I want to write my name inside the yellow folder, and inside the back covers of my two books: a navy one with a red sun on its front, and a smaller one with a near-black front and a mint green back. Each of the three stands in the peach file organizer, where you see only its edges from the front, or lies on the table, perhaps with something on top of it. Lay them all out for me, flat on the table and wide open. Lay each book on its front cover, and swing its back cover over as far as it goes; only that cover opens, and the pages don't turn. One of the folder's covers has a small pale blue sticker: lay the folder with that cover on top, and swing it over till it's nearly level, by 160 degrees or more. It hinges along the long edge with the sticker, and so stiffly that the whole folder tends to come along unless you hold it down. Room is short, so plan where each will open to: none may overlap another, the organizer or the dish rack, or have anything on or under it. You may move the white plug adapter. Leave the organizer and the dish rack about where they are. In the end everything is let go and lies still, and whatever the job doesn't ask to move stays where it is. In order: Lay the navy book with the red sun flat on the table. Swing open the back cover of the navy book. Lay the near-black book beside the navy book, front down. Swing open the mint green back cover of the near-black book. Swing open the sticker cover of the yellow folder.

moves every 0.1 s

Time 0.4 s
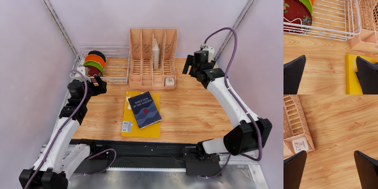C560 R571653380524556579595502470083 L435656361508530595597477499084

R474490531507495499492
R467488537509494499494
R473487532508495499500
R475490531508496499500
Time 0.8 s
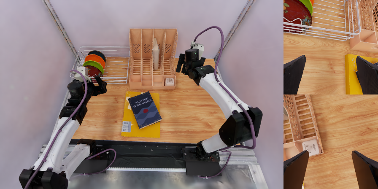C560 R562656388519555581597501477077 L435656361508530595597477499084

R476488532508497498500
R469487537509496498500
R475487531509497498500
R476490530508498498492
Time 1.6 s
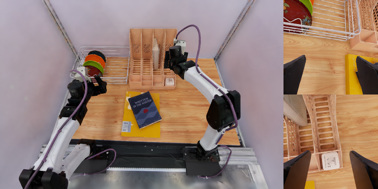C560 R545661402512552585599498487069 L435656361508530595597477499084

R477489531510499497500
R471488537511498497500
R476488530510499498500
R475491529510498498500
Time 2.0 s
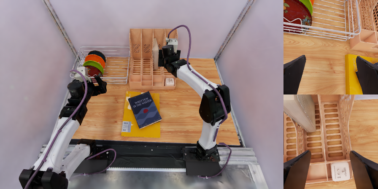C560 R537664410509548587600496492069 L435656361508530595597477499084

R476490530511498497500
R472488536513497497500
R476488531511498498500
R479490526510498498500
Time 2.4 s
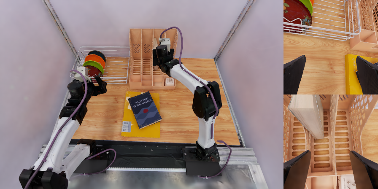C560 R529667417506544589600493496069 L435656361508530595597477499084

R484486523510498499500
R485483523512498499500
R485484521511499499500
R486485519510499500500
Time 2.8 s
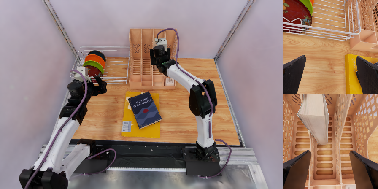C560 R525668422504540591600491499069 L435656361508530595597477499084

R487485517509499500500
R490484515509500500500
R491484514508500500500
R490484514508500501500
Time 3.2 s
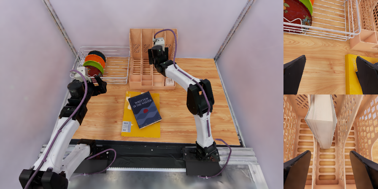C560 R523668424503538592599490501069 L435656361508530595597477499084

R489485514508500501500
R492485512507500501500
R494485509507500501500
R496484508506501501500
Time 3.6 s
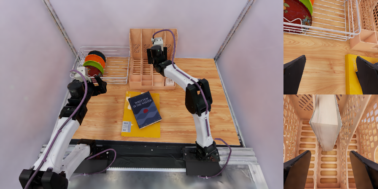C560 R521669426502537593599489502069 L435656361508530595597477499084

R496483507506501501500
R496484507506501501500
R497485506505501501500
R497487505505501501500
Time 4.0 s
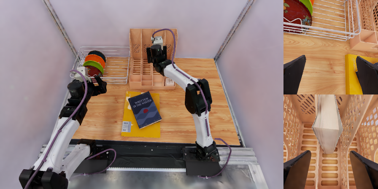C560 R521666427502534594599490502069 L435656361508530595597477499084

R499491504503501501500
R500496502
hold
R501502500
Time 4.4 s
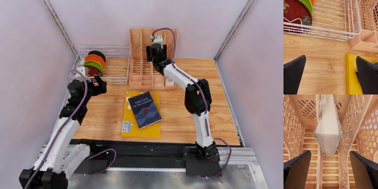C560 R520664428502532595600490501069 L435656361508530595597477499084

R501502500
R501502500
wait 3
R499501505499499502500
R498501510499498504500
R496500515498497506500
R495503515497495507500
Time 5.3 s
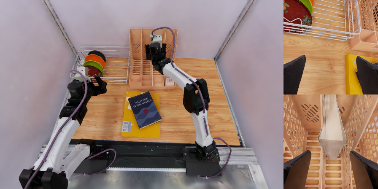C560 R518663431500530595600493502069 L435656361508530595597477499084

R499504514497496506500
R502507513497498505500
R502507512498499503500
R500506511499499503500
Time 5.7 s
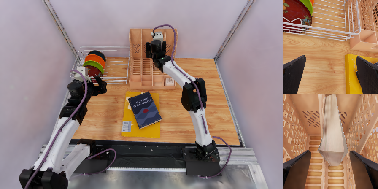C560 R518664435498530595600496503069 L435656361508530595597477499084

R502506508498499502494
R505504505498499502494
R509502503498500502491
R510502501498500502495
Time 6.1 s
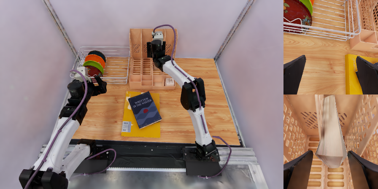C560 R519665437499530595600497502061 L435656361508530595597477499084

R511502500497500502494
R512502499497501502500
R511503498497500501500
R510502498
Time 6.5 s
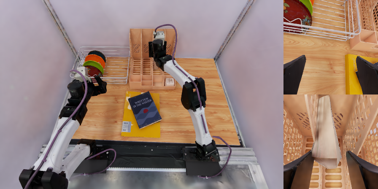C560 R521665438500530595600497501057 L435656361508530595597477499084

R509502497
R507503498497500501500
R506504499
R505504502
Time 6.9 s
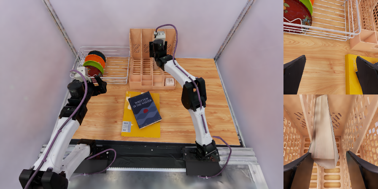C560 R522665438501531595600497500057 L435656361508530595597477499084

R504504504499500502500
R504503504
R504504503
R504502502
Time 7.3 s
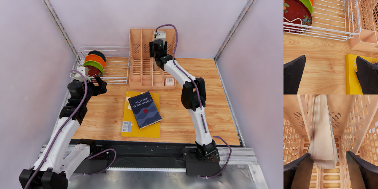C560 R522666439501531595600496500057 L435656361508530595597477499084

R503501502
R503501502
R503501502
R503501502
R502501501
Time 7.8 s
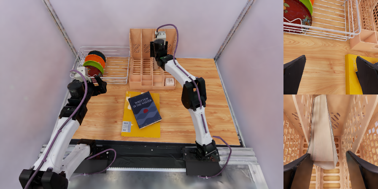C560 R523666439501532595600498500057 L435656361508530595597477499084

hold
hold
R498501499
hold
hold
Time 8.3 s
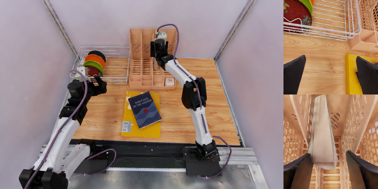C560 R524666439500532595600499500057 L435656361508530595597477499084

R499500499500500499460
R499500499500500499460
R499500499500500499460
R499500499500500499460
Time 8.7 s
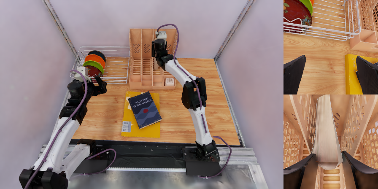C560 R524666439500532595600499500041 L435656361508530595597477499084

R499500499500500499460
R500500500500500499460
R500495498
R500490495
R500486493
R502481492
R503471488
R503461483
R503462483
R503463485
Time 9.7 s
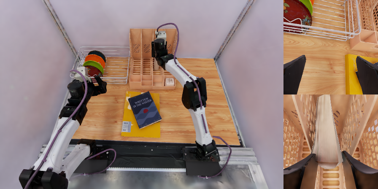C560 R524666438500534594600497501041 L435656361508530595597477499084

R503463488
R503464491503501501490
R503464492503501502490
R503464492504501502490
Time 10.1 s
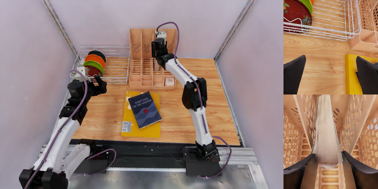C560 R524666436501537593600496501041 L435656361508530595597477499084

R502465493504501502490
R501467496506501502490
R500469501507501503490
R499473505508501504490
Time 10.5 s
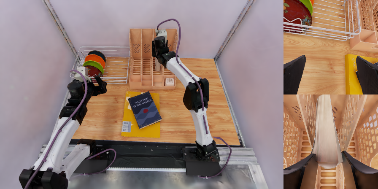C560 R524661434501538593600495501041 L435656361508530595597477499084

R499480506507501503490
R499488505506501503490
R499493505504501502490
R499496503503500502490
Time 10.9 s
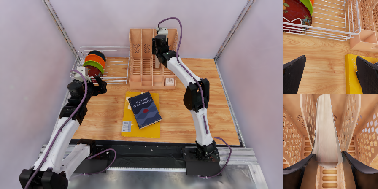C560 R524657435501533594600497500041 L435656361508530595597477499084

R500499502
hold
R500503500
R500505499
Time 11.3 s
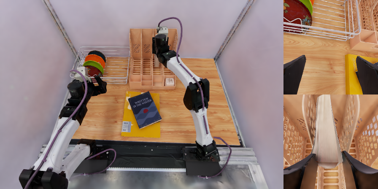C560 R524656435501531595600499500041 L435656361508530595597477499084

R501505499
R501505499
R500505499
R499505499
R499504499
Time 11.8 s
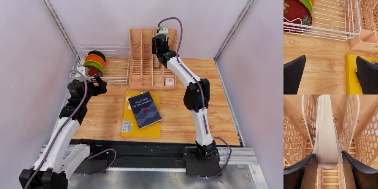C560 R524656435501531595600499500041 L435656361508530595597477499084

R499504499
R499503499
R499502500
hold
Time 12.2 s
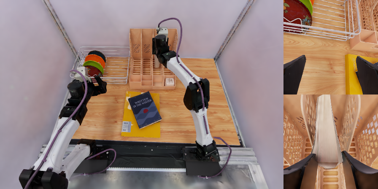C560 R524657435501532595600498500041 L435656361508530595597477499084

hold
hold
hold
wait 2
R500479489
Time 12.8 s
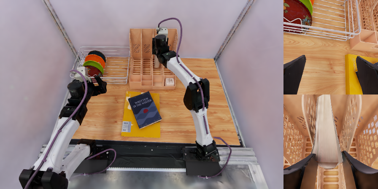C560 R524657435500532595600498500041 L435656361508530595597477499084

R501459478501500499490
R502439468502501499490
R501421461505501500490
R501435471505501500490
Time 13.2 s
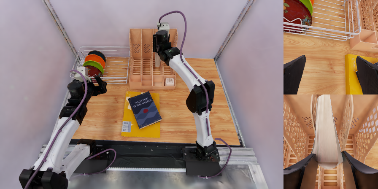C560 R523643427498531595600499502041 L435656361508530595597477499084

R503451470504502500490
R506473469501503499490
R507491463497504497490
R506503472495504496490
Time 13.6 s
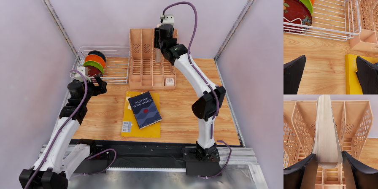C560 R524628417498526596600500502041 L435656361508530595597477499084

R505505470496503497490
R506506468497503497490
R509509461497503497490
R507502471499504498490
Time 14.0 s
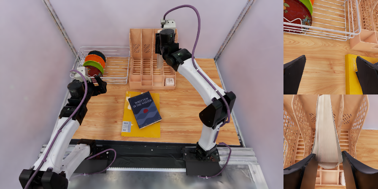C560 R525628405497530595600498503041 L435656361508530595597477499084

R514498477499502492490
R522500483497500484490
R534514484494498476490
R540522484491497470490
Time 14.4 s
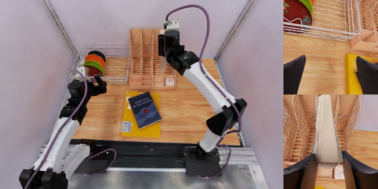C560 R529623397497528596599490506041 L435656361508530595597477499084

R545529489490496467490
R547531493490494466490
R544538499491492467490
R541542502492491467490
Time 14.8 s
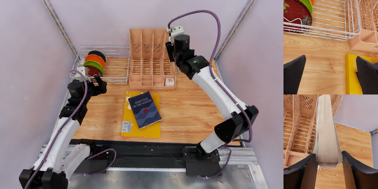C560 R544629393502535594593465511041 L435656361508530595597477499084

R528535506495492474490
R523532512498492477490
R522531516500491478490
R524530516501492479490
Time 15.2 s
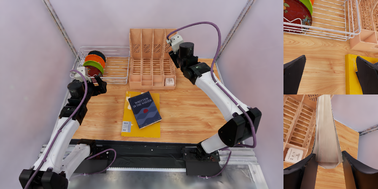C560 R552639393502538593583448519041 L435656361508530595597477499084

R528533516501493479490
R528534517503493479490
R528535517504492479490
R529536516504492478490
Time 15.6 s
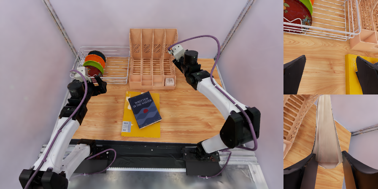C560 R562650395503538593572435524041 L435656361508530595597477499084

R529535515505492478490
R528532514506492478490
R519521512506493483490
R519520510506493483490
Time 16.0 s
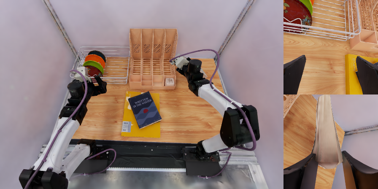C560 R570661396504535593559424526041 L435656361508530595597477499084

R520522509506493482490
R524531506506492480490
R528539501504493477490
R528540498504492476490
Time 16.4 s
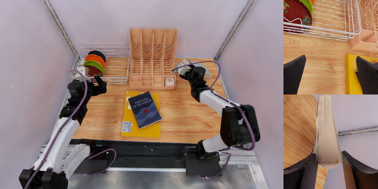C560 R578669394503531595546415526041 L435656361508530595597477499084

R523536499504492477490
R522536497503492476490
R521536493503491474490
R518530494503492477490
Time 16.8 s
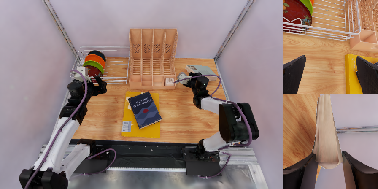C560 R585679390503529596528408527041 L435656361508530595597477499084

R518531489502491475490
R516528487502491474490
R512523489502491477490
R509525490502492479490
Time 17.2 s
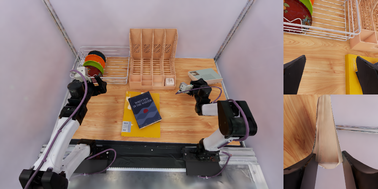C560 R591687385502528596510404528041 L435656361508530595597477499084

R506523493502493482490
R505522493502494484490
R504519494501495487490
R503517498501496490490
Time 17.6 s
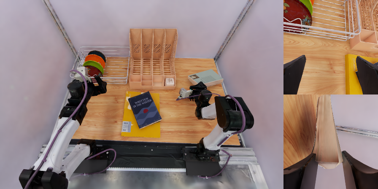C560 R592692382501527596499404527041 L435656361508530595597477499084

R502515500501497492490
R501517501501498494490
R502520499499499495490
R502521498499499495490
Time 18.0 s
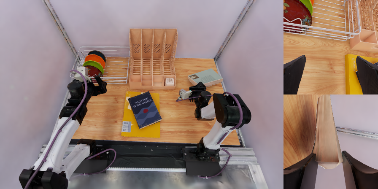C560 R592693383500525597496403525041 L435656361508530595597477499084

R502521497499499496490
R502521497499499496490
R502518497498499496490
R502515498499499496490
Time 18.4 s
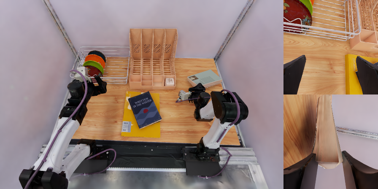C560 R592696383500525597496403525041 L435656361508530595597477499084

R502512498499499496490
R502512497498499496490
R502514497497499496490
R502514497497499496490
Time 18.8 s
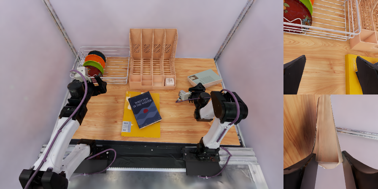C560 R592696383500524597495403524041 L435656361508530595597477499084

R502514497497500496490
R501511497498500497490
R501504498
hold
